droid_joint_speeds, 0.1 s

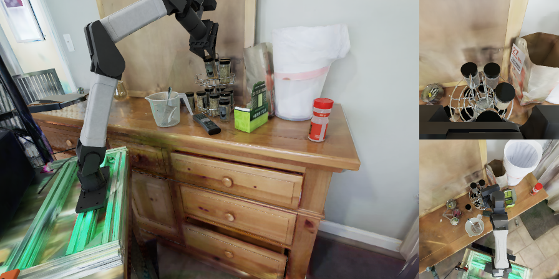R joints 20 117 138 -57 -17 -11, 467 216 254, 62 54 -57, 64 -76 -2, 41. Camera 207 -587 340, 25 85 -47, 95 -32 -7

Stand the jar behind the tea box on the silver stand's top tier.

[0.00, 0.20, 0.27, -0.17, -0.01, 0.00, 1.00]
